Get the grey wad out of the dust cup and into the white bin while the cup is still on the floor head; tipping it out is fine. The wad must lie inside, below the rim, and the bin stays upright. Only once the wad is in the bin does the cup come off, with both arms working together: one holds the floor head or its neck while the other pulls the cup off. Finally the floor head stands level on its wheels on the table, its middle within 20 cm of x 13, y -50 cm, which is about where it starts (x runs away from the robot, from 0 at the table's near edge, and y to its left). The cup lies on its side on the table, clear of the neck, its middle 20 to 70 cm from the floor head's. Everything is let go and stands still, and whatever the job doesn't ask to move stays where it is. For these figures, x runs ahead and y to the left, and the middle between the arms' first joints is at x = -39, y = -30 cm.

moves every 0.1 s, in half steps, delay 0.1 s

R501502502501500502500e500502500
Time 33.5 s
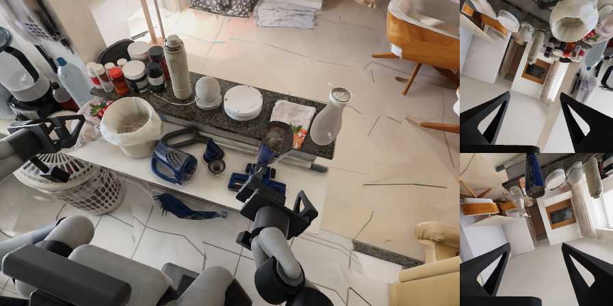C558 R526622311528538588414470540089e536667218 L406622352531537588408534518089e344669281

R506510504499498509500e497506499
R510518511500496519500e495512497
R516526516499496530500e492520496
R522532520500496538500e489526493
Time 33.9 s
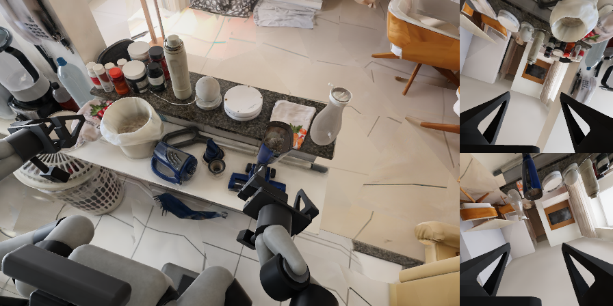C558 R527623313523540589416463539090e535669218 L406622352531537588408534518089e344669281

R523540524501494546500e487530492
R526546527503494554500e482538491
R530552528506496561500e478544491
R531556530508498567500e473546490
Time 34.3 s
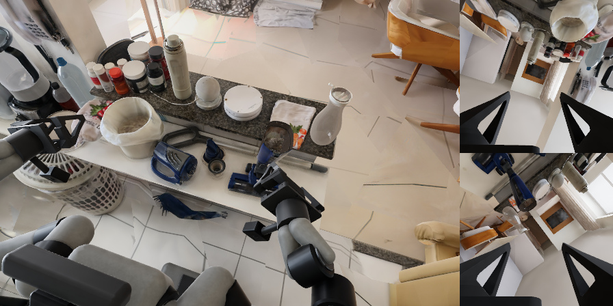C558 R531631319505543590431436534090e533674217 L406622352531537588408534518089e344669281

R534562531509500571500e469548489
R536568532512500574500e468552492
R538572532513502576500e461554492
R537578530514506580500e458554493
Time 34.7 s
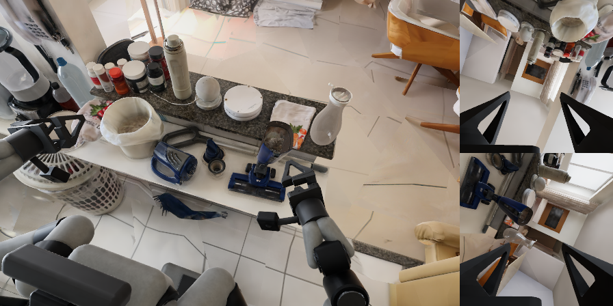C558 R538643326484533593471408528090e528684216 L406622352531537588408534518089e344669281

R535580528516510581500e451554493
R534590527515514582500e446556495
R530596526514516580500e444554498
R523600526514518580500e441550499
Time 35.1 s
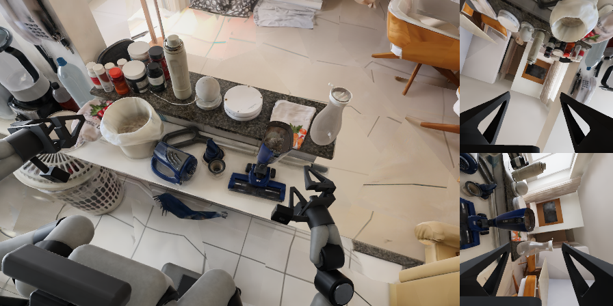C558 R546660332478511597528406517090e519694215 L406622352531537588408534518089e344669281

R515606525513520578500e439548501
R504606524510520575500e435544503
R491606522508520573500e434540505
R480602522506520570500e435536507
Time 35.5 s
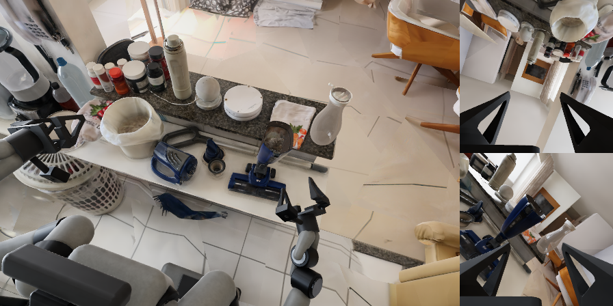C558 R548682338490495599574433504090e508703216 L406622352531537588408534518089e344669281

R469600521504520564500e435532507
R463592521501520561500e437526508
R454580520500516557500e440522510
R449566519500514551500e444518510
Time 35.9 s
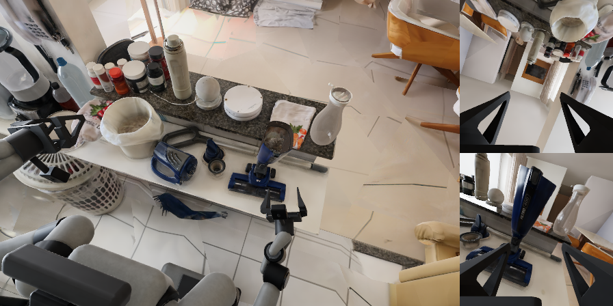C558 R541702343507493599596472491090e496709218 L406622352531537588408534518089e344669281

R449556517500512544500e449514511
R450546515500510538500e454512509
R456536513498508532500e461508509
R461526511498506526500e468506506
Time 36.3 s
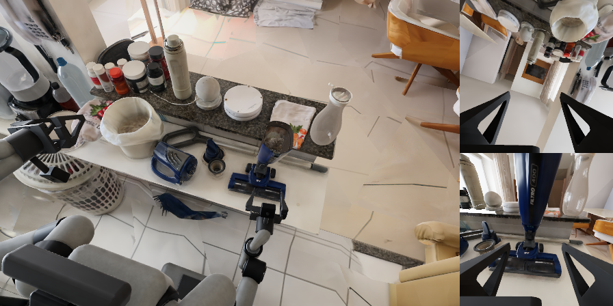C558 R531714347516497599599501484090e487712220 L406622352531537588408534518089e344669281

R473514507499506517500e477504506
R484508503499504511500e484502503
R492502501e490502501
R496498499
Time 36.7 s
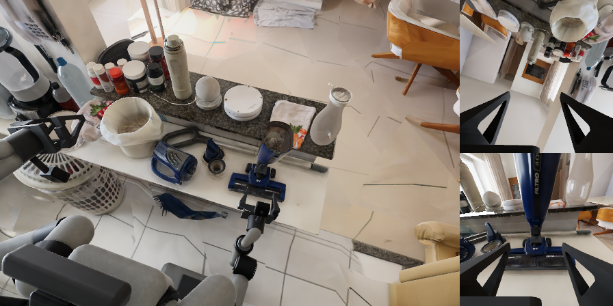C558 R527717349519501598598511481090e484712221 L406622352531537588408534518089e344669281

R497496499
R497498499
hold
hold
hold
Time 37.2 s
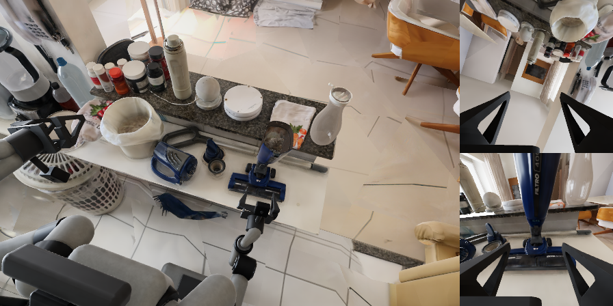C558 R526717348519500598597512481090e483713221 L406622352531537588408534518089e344669281

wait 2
R503512528502498499483
R508522556502498499483
R513522563501498497492
R516506566
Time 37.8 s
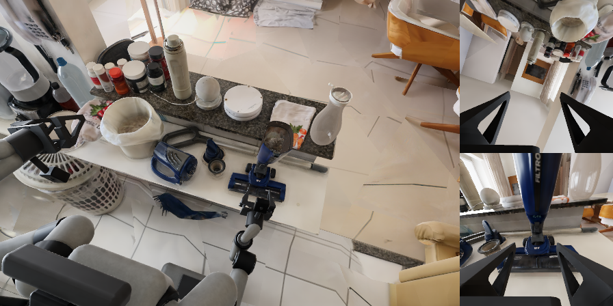C558 R526722354518502598597513482071e485714226 L406622352531537588408534518089e344669281

R515510571
R513510565e529506562
R516500566e530502564
R516502568
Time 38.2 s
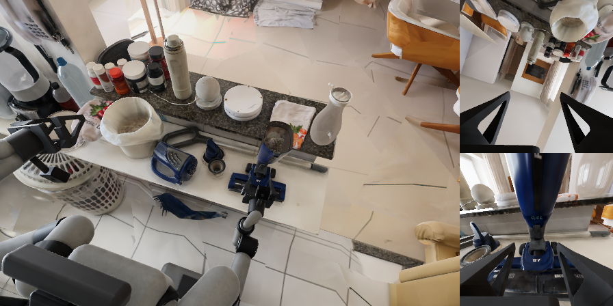C558 R528725367518501598598513482072e489716238 L406622352531537588408534518089e344669281

R515500565
R510494541
R507494534
R507498534
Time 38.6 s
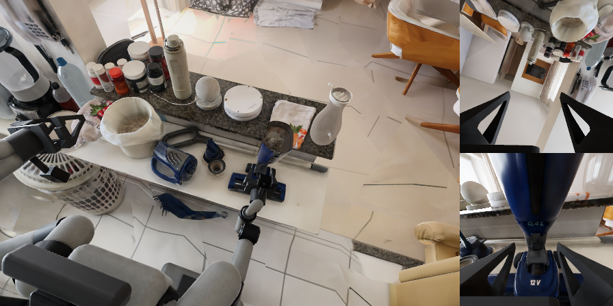C558 R531726376518501598598513482072e492716248 L406622352531537588408534518089e344669281

R508496535
R508492529
R506494523
R504496520
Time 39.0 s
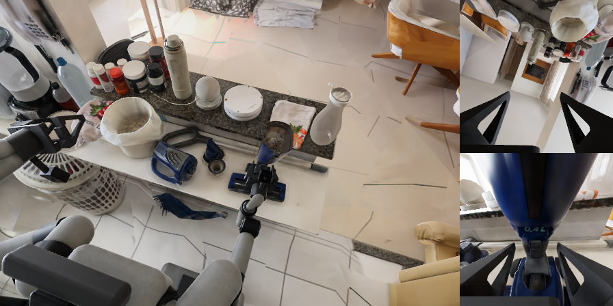C558 R532727382518501598598513482072e493715253 L406622352531537588408534518089e344669281

R503496520
R504496520
R503496520
R503494516
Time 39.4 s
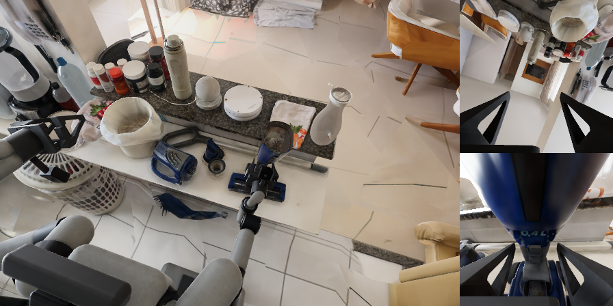C558 R532727385519501598597513481072e493715256 L406622352531537588408534518089e344669281

R501494510
R502494506
R501496504
R501498504
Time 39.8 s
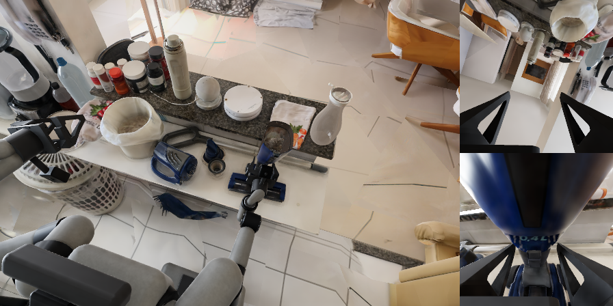C558 R533727386519501598597513481072e494714257 L406622352531537588408534518089e344669281

hold
hold
hold
hold
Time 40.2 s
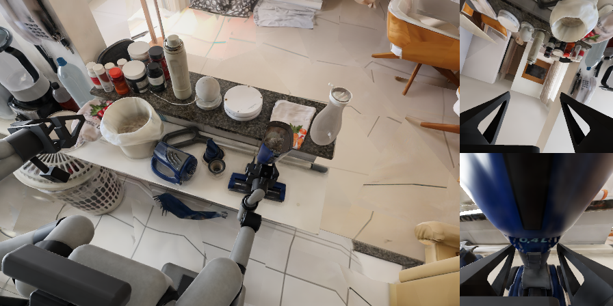C558 R533727386518500598598512482072e494714258 L406622352531537588408534518089e344669281

hold
R500500500501498502460
R500500500501498502460
R500500500500500500460
R502500499500500500460
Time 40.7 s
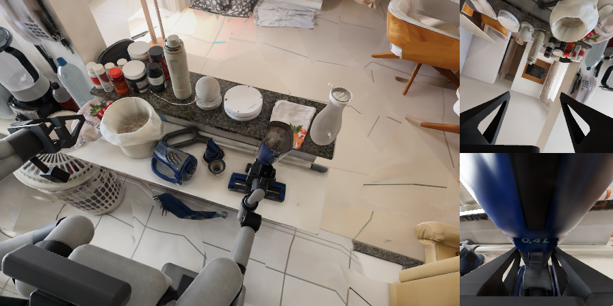C558 R532727386517500599598512483048e494714258 L406622352531537588408534518089e344669281

R502500499500500500460
R502500499500500500460
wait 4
R515464482
R530430465
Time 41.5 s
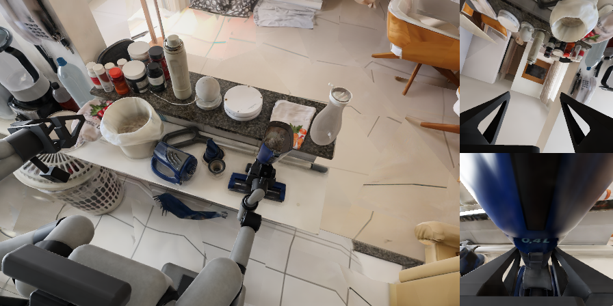C558 R532727386517501599598513483048e494714257 L406622352531537588408534518089e344669281

R533392466
R521368482507500496490
R497360499509498489490
R491362505506500481490
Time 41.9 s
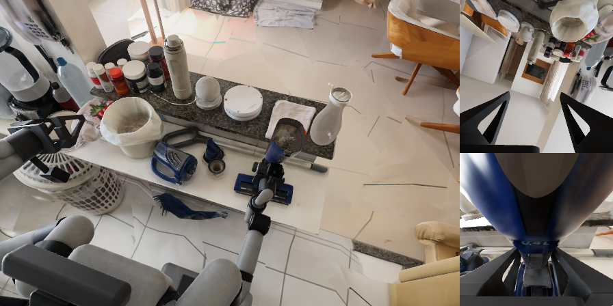C558 R537713380517504598598512483048e498714252 L406622352531537588408534518089e344669281

R489362510503502470490
R480352515503498463490
R460356520504494461490
R448366522506494460490
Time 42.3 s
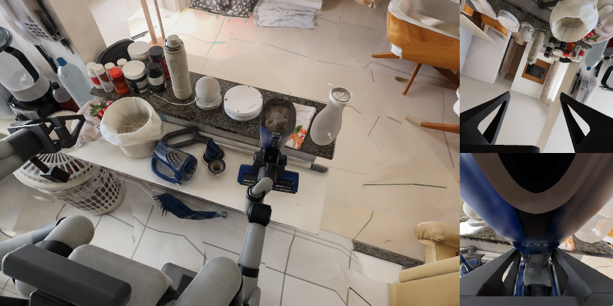C558 R534694382517505598598495483048e505711254 L406622352531537588408534518089e344669281

R434382524504492461490
R430388525503492459490
R432402525505494458490
R436416523508496460490
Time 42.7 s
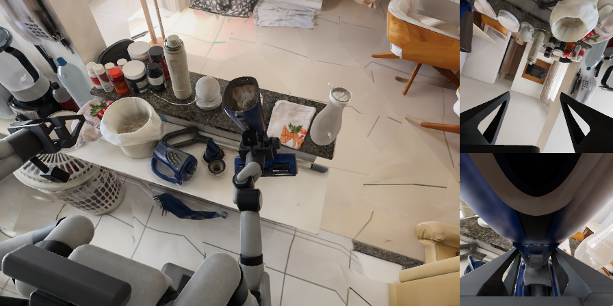C558 R521679387512506599595470490048e514706259 L406622352531537588408534518089e344669281

R460438513508498472490
R462450519507500470490
R458458527506502462490
R434456535505496458490
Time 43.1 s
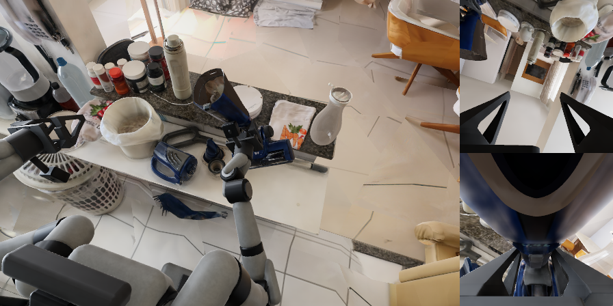C558 R511674391510505599587451493048e519700265 L406622352531537588408534518089e344669281

R439448537507498458490e508466554
R453444541509502457490e501466559
R443448544506498460490
R442450542507498464490
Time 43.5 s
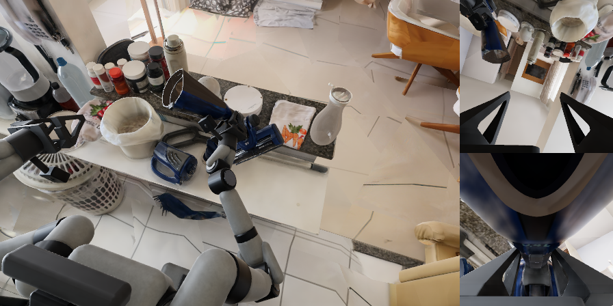C558 R499674399508505600570429498048e521694275 L406622352531537588408534518089e344669281

R456446538510500467490
R466446532510500473490
R480450517509500484490e485490526
R484452516511502488490e484498520
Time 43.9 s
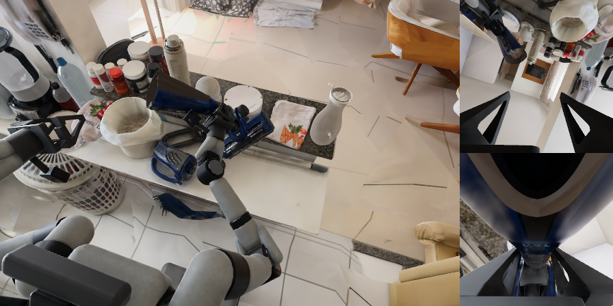C558 R491673406507506600555417501048e521687283 L406622352531537588408534518089e344669281

R484460516511502488490
R482464515508500487490
R485456511511500488490
R485450511511502490490
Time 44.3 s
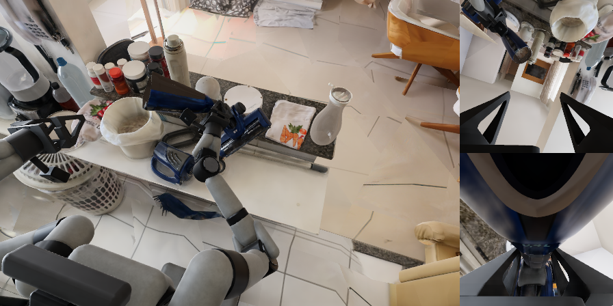C558 R488673408507506600549413501048e519686286 L406622352531537588408534518089e344669281

R483454512511502490490
R485456511509500491490
R487454511509500491490
R490454508510500492490e490496514
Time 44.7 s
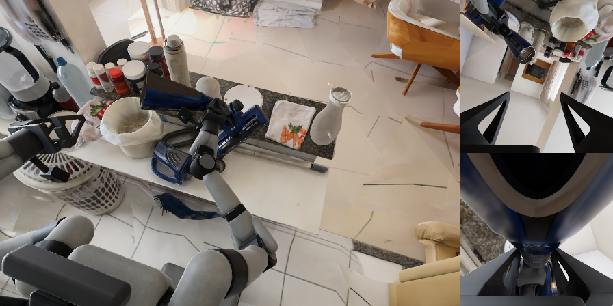C558 R486673410508506600545410502048e518685289 L406622352531537588408534518089e344669281

R491456503511500496490e491500509
R494460500512500498490
R497464499510502499490
R498464501510502499490
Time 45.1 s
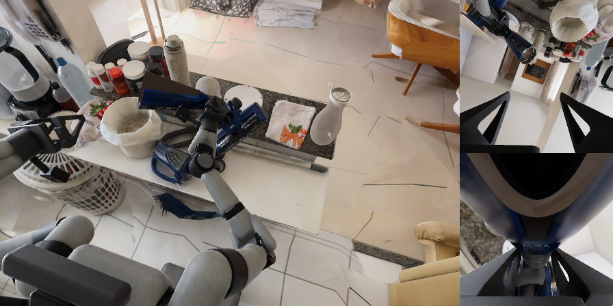C558 R485672411507505600542409501048e518684289 L406622352531537588408534518089e344669281

R498464501510502499490
R497468499508500499490
R500474500506500500490
R500480500
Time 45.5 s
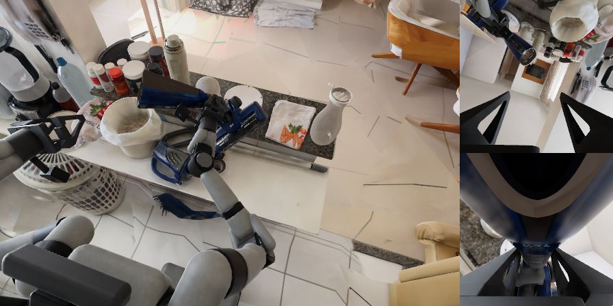C558 R485669411508503600542409499048e517684290 L406622352531537588408534518089e344669281

R500488500
R496494499
R496496499
R497498499
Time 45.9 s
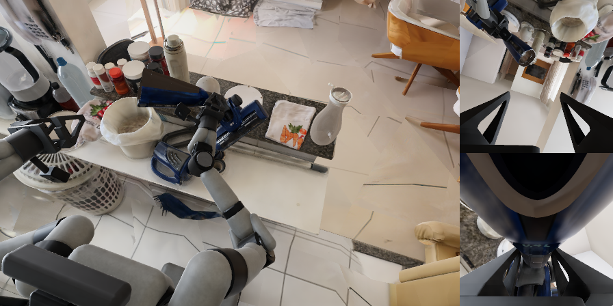C558 R485667411508501600542409497048e517684290 L406622352531537588408534518089e344669281

R498498501
hold
hold
hold
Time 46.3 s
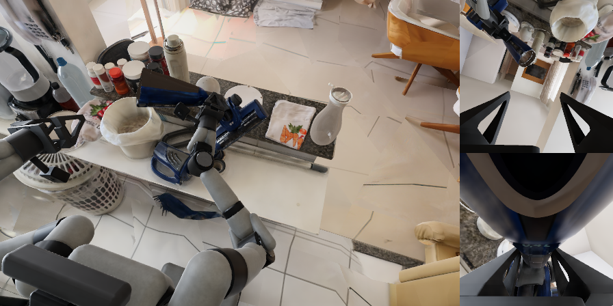C558 R485667411508501600542409497048e517684291 L406622352531537588408534518089e344669281

hold
R488506515497506486490
R477512531497512472490
R466512537495512466490
R467504534495510466490
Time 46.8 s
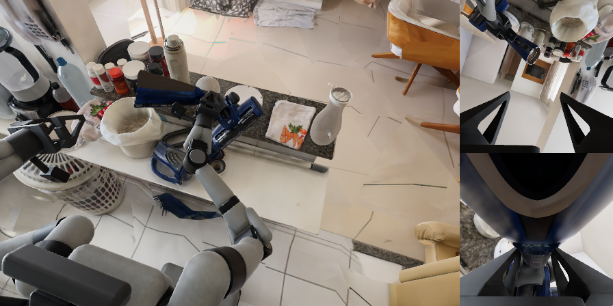C558 R482669415512501599530405497048e515680295 L406622352531537588408534518089e344669281

R474500530494510464490
R477502527494508464490
R478502522492506465490
R480502517492506465490
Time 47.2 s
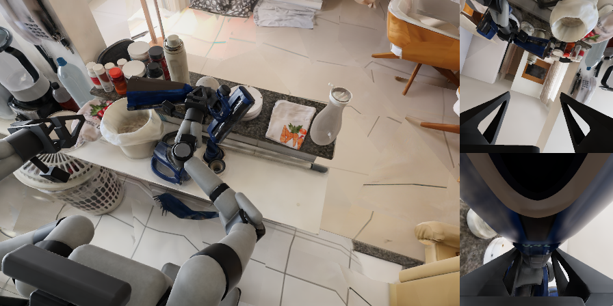C558 R475669420516500599506400499048e510672303 L406622352531537588408534518089e344669281

R485494511494504468490
R487492506495504472490
R491490505496504476490
R494492506497506478490
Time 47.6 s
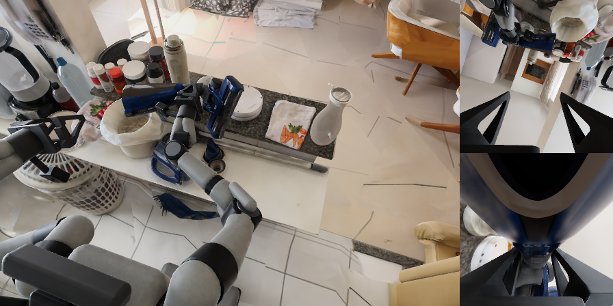C558 R469668422516500599485401503048e507664307 L406622352531537588408534518089e344669281

R494488506495506478490
R491482505495506478490
R491474505497506480490
R491472505499506479490
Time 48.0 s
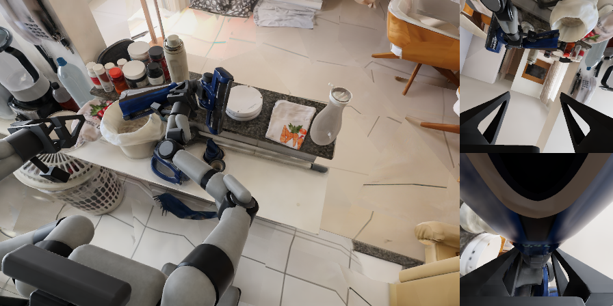C558 R464665423516501599471405506048e504657309 L406622352531537588408534518089e344669281

R491474505497506480490
R492476507497506478490
R490472508497506480490
R486470509497506480490
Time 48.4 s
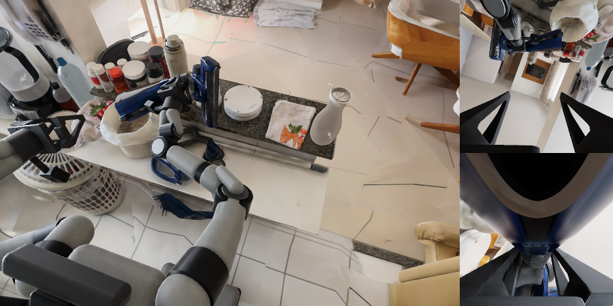C558 R458660424516501599457410508048e501650311 L406622352531537588408534518089e344669281

R498484507498506488490
R510494505500506494490
R524506503499508498490
R528510503499508498490
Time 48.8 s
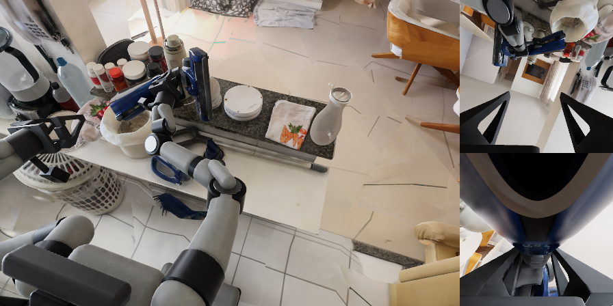C558 R454656425515500599451413508048e498645313 L406622352531537588408534518089e344669281

R528506503500508500490
R528506503500508500490
R524506503
R515506501
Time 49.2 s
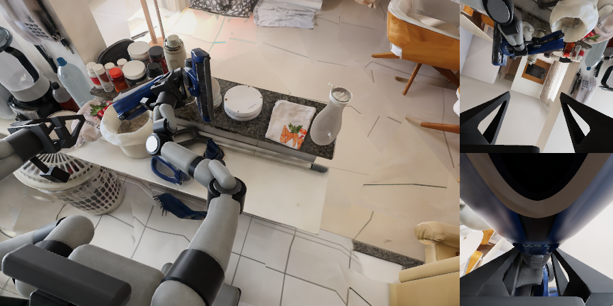C558 R456656425517500599451413509048e498645312 L406622352531537588408534518089e344669281

R506504500
hold
hold
hold
hold
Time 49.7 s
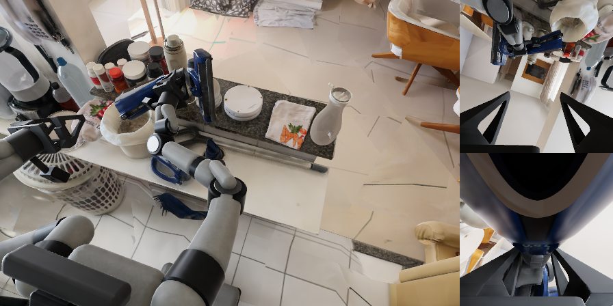C558 R457657425518500598451413510048e498646312 L406622352531537588408534518089e344669281

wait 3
R522520495503500514490
R541542490505500528490
R542544492504500526490
R545544496501502527490
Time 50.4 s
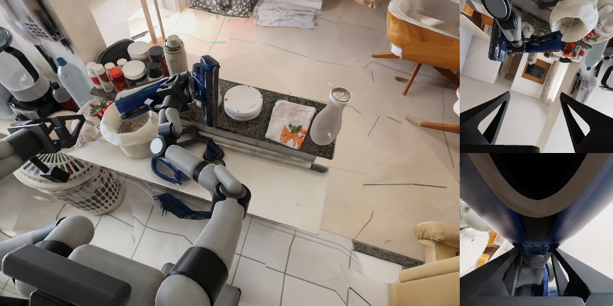C558 R461661424518500598460409507048e501651311 L406622352531537588408534518089e344669281

R538530494505498534490
R528516497509494539490
R528522503507492540490
R525520506507490540490
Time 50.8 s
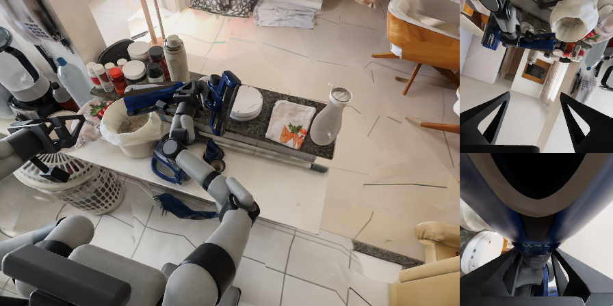C558 R471667424519501598482402504048e506662308 L406622352531537588408534518089e344669281

R518508504506488538490
R510498492506486538490
R509488482506484538490
R506482473506480538490
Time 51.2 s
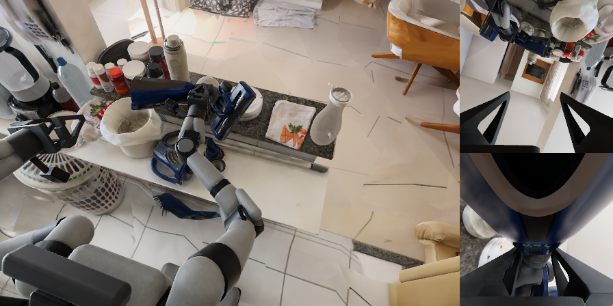C558 R477670424514502599507400501048e510671303 L406622352531537588408534518089e344669281

R505480465506480538490
R507480458506482538490
R506480454506482538490
R518482452506486538490
